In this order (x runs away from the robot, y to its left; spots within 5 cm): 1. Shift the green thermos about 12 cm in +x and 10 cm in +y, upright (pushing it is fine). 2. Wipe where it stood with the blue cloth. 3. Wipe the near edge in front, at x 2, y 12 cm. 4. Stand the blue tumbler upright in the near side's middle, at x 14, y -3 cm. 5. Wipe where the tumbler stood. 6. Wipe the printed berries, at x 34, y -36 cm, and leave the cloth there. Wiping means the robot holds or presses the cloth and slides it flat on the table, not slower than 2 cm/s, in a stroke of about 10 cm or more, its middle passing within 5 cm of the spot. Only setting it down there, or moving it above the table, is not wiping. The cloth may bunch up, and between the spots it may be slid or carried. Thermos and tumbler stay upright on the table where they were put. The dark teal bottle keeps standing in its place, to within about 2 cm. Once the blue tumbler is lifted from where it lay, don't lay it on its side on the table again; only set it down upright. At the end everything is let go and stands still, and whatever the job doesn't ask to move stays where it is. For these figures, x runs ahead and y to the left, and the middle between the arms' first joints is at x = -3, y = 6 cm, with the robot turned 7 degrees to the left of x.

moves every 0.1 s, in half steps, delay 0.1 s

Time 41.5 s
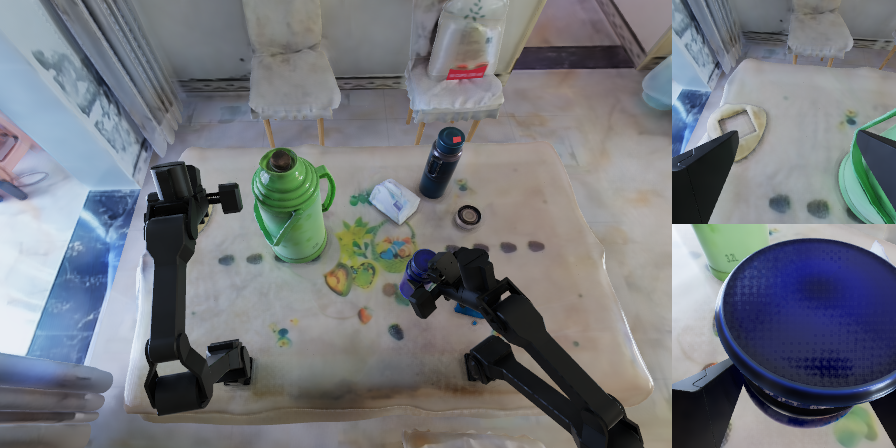C562 R549705322445564553570501572070 L426673363486564575599503515086

R456498458500470502500
R469498469500480502500
R483498482502488500500
R494498491
hold
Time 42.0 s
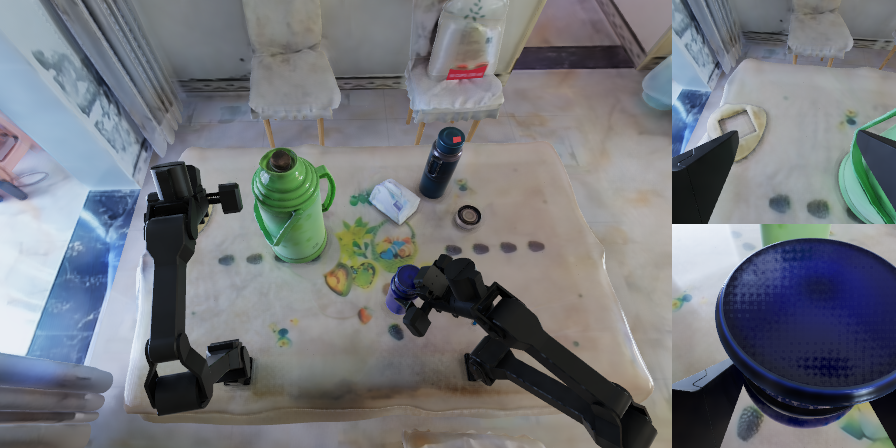C562 R542705315437564543557501582070 L426673363486564575599503515086

hold
hold
hold
R500512500
R498524500
R498532500
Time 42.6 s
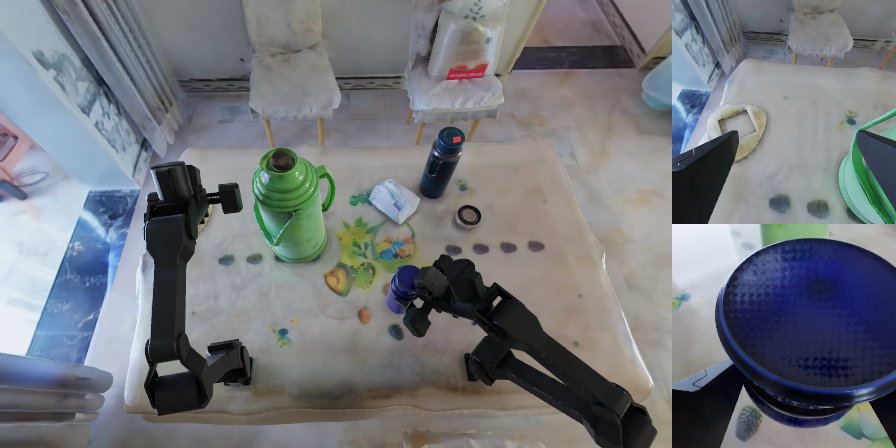C562 R542707315437564543557501582070 L426673363486564575599503515086

R500530500
R500528500
R500530500
R500518500
R500510500
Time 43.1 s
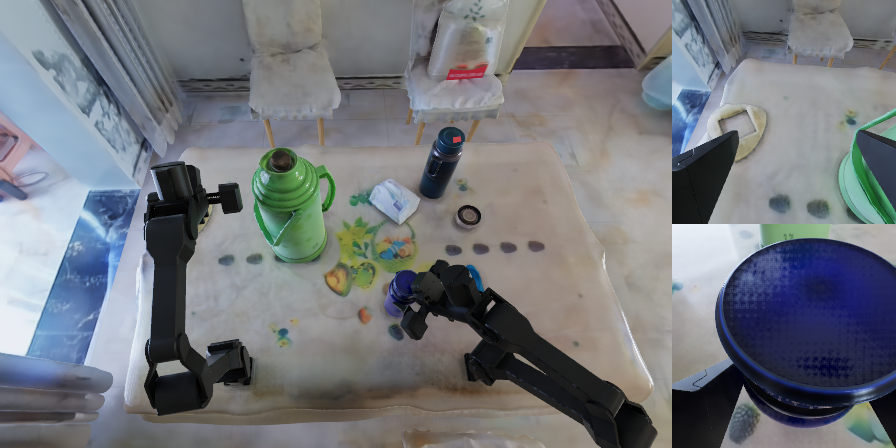C562 R542714315437564543557501582070 L426673363486564575599503515086

R500506502
R500508502
R500508500
R500506500498500500517
R500504500498500500517
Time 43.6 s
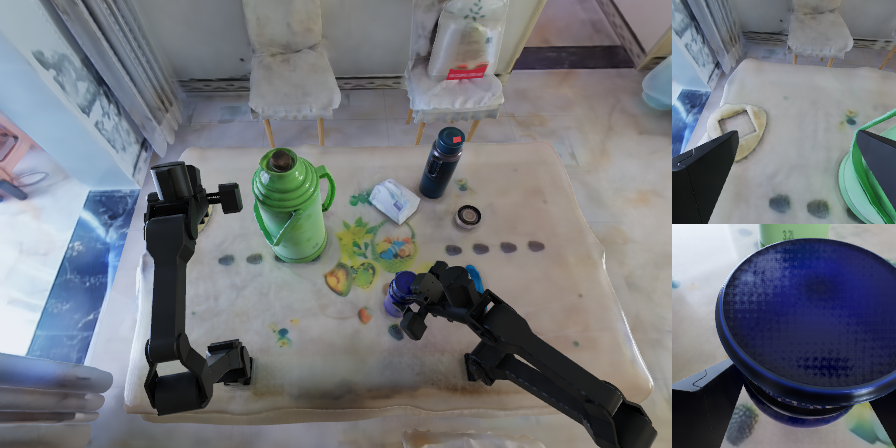C562 R542715316436564544557501582075 L426673363486564575599503515086

R500502500500500500511
hold
hold
hold
hold
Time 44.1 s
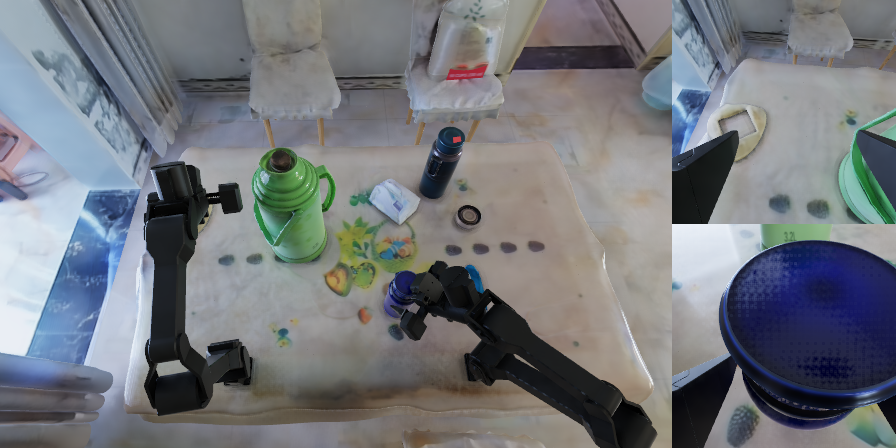C562 R542715316436564543557501582086 L426673363486564575599503515086

hold
R507492494
R515486488
R519480487
R520478489
R519478487
R519480487
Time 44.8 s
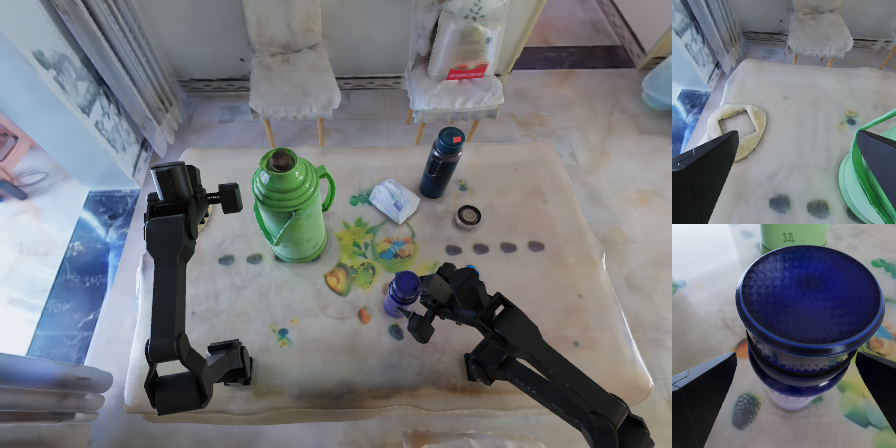C562 R546711313437564544557501582086 L426673363486564575599503515086

R517480487
R517480487
R519480487
R519480487
R517480485
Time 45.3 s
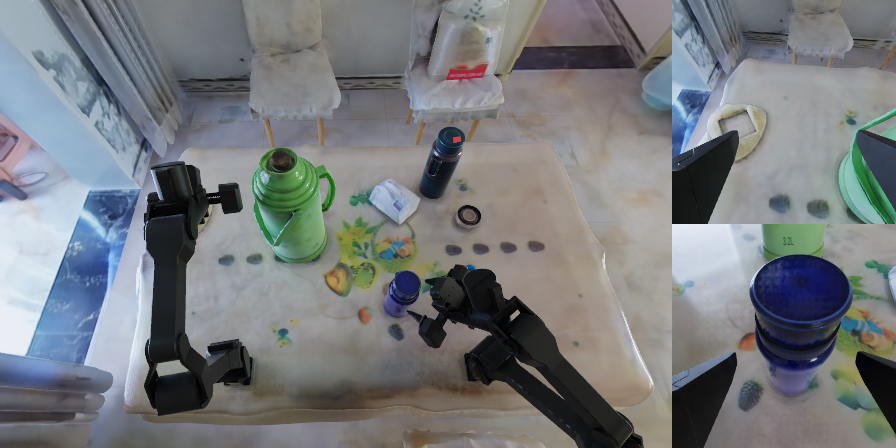C562 R551707310436564544557501582086 L426673363486564575599503515086

R517480487
R519480487
R519480487502500500500
R519480485
R519480487
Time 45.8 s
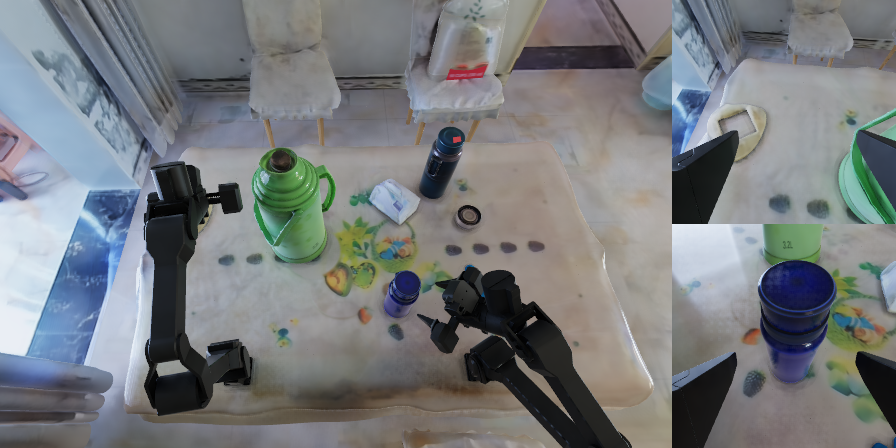C562 R555701306436563544557500582086 L426673363486564575599503515086

R511486493
R501494498
hold
hold
hold
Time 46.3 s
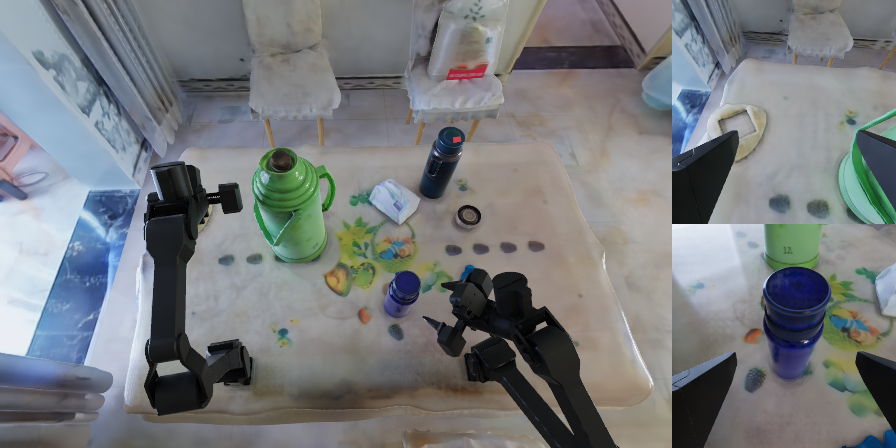C562 R557699305436562545557500582086 L426673363486564575599503515086

hold
R504506509497506497500
R520520538490524492500
R545542571478544487500
R575566592468562481500
R600582590463574478500
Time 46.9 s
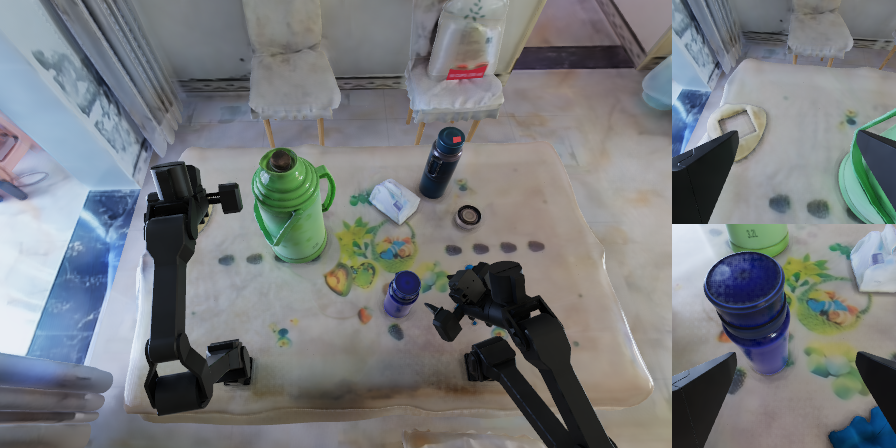C562 R565707317454573550577504564086 L426673363486564575599503515086

R619590577462578479500
R628592554460576481500
R619586527463568485500
R597568508472554489500
R562542499482534492500
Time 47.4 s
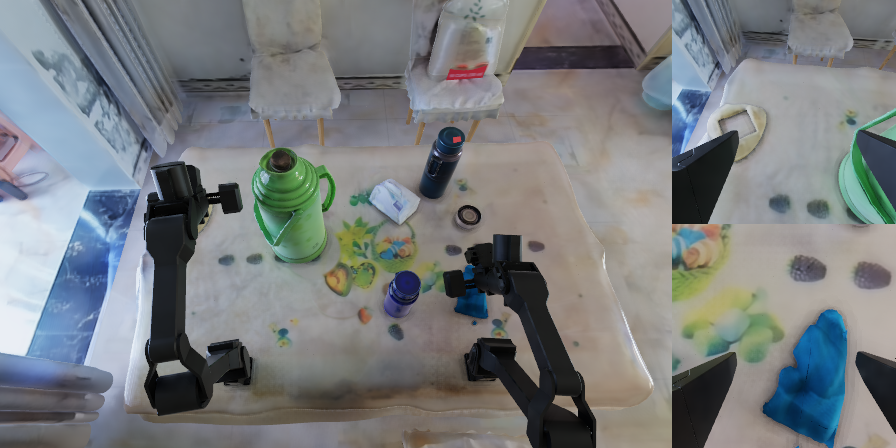C562 R593728328496592538600502506086 L426673363486564575599503515086

R524516498493512498500
R504504499
hold
hold
hold
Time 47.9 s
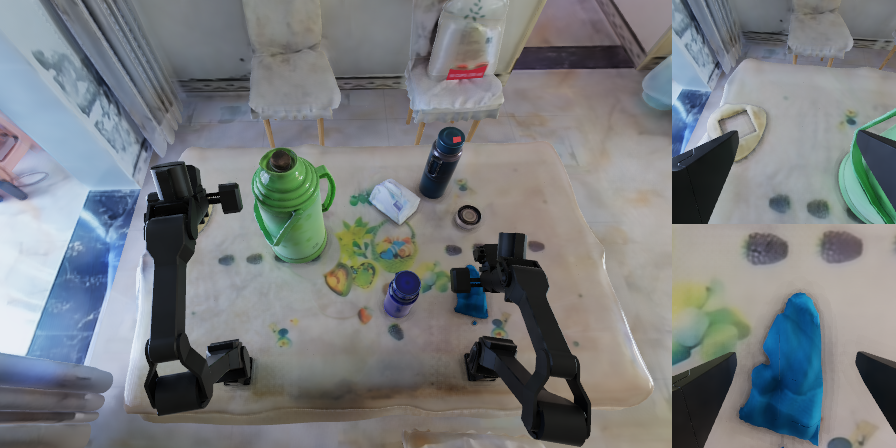C562 R596730328499594535600501501086 L426673363486564575599503515086

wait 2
R500514502
R499548504500504500500
R500574502498508500500
R499564496498506500500
R499530496
R500506500
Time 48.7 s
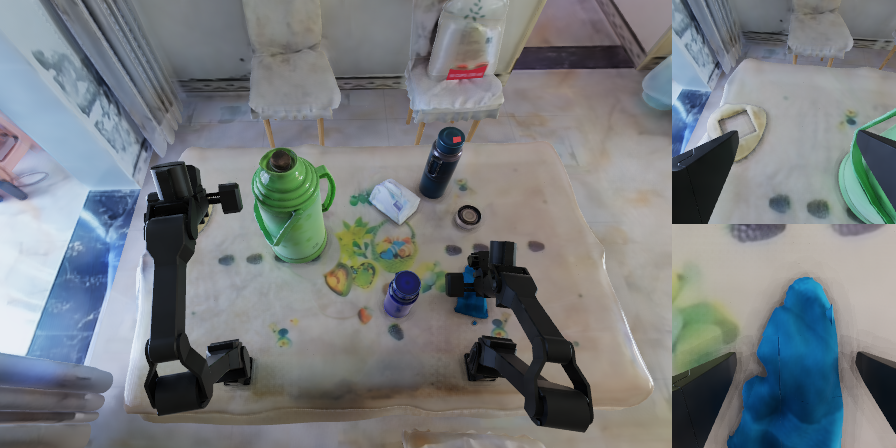C562 R596742328500594535600501498086 L426673363486564575599503515086

hold
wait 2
R500500500500500500495
R502500500500500500495
R500500500500500500494
R500500500500500500494
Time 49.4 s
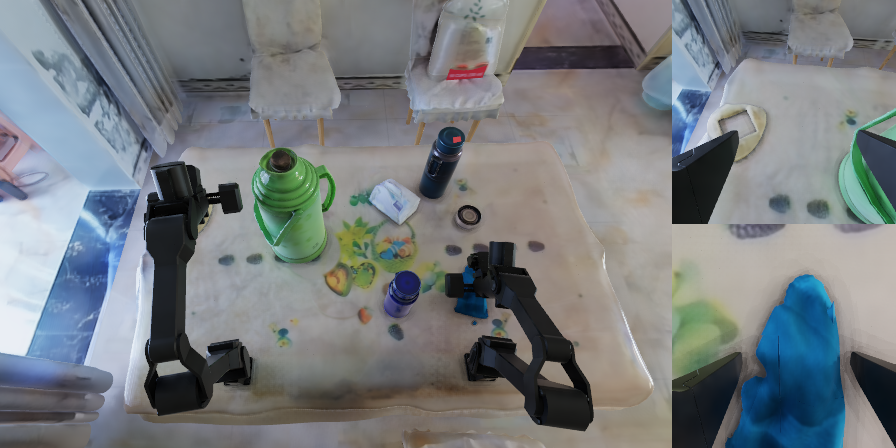C562 R596742328500594535600501498079 L426673363486564575599503515086

R500500500500500500494
R500500500500500500494
R500500500500500500494
R500500500500500500494
R500500500500500500494
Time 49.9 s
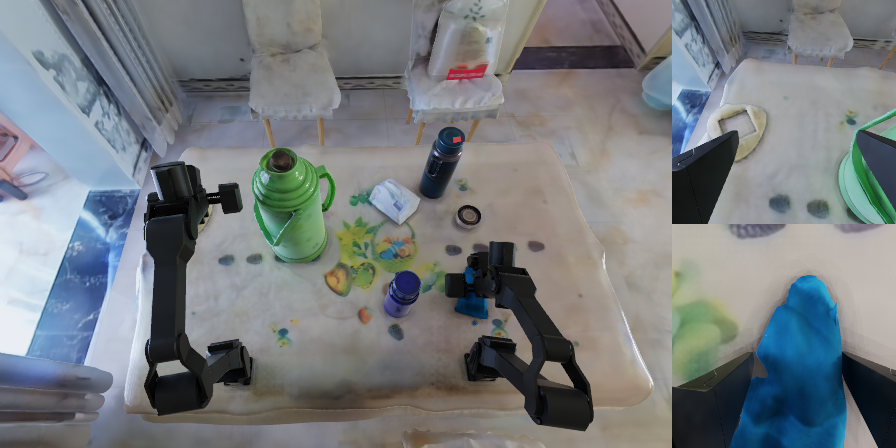C562 R596742328500594535600501498065 L426673363486564575599503515086

R500500500500500500494
R500500500500500500496
hold
hold
hold
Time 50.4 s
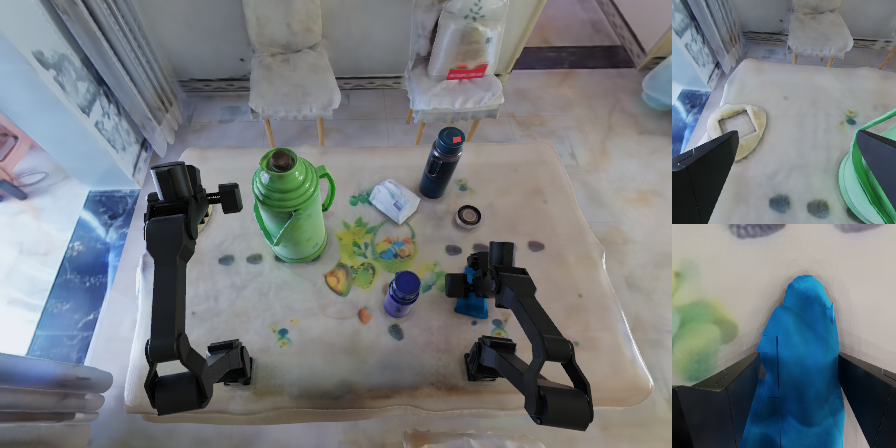C562 R596742328500594535600501498052 L426673363486564575599503515086

hold
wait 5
R511500493500502500500
R522502488500504500500
R525502485500506498500
R525502483500506498500
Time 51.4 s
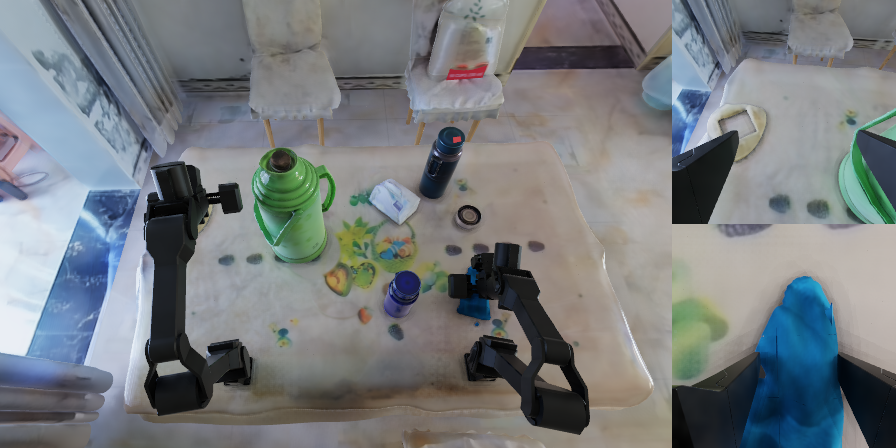C562 R599742326500593536600501495052 L426673363486564575599503515086

R527502483500506498500
R526504481500506500500
R527504483
R527504483498506500500
R517504485
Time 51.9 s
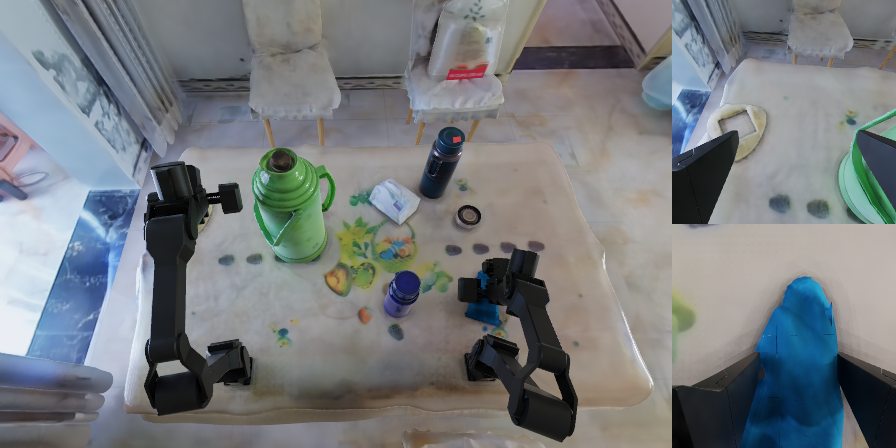C562 R605742323502593536600502491052 L426673363486564575599503515086

R515504486
R520504482498504499500
R526504481498506499500
R526504479498506499500
R526504479498506499500
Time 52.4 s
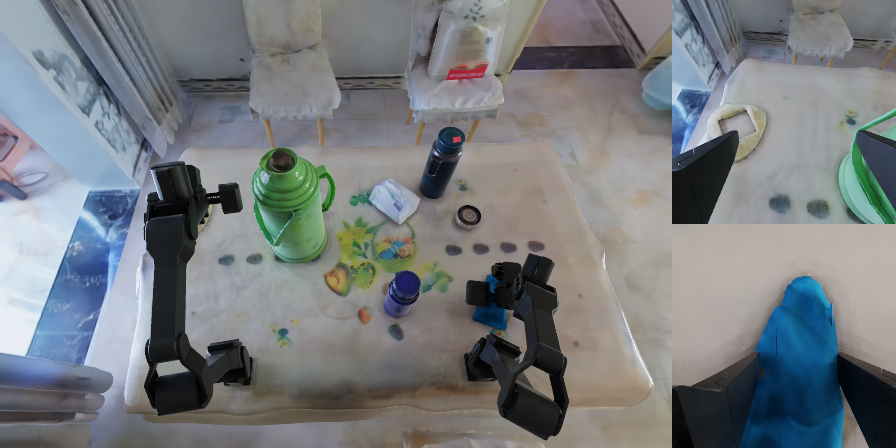C562 R610742320504593536599501486052 L426673363486564575599503515086

R526504481498506499500
R526504481498506500500
R526502481500506500500
R515504486
R515504486498504499500
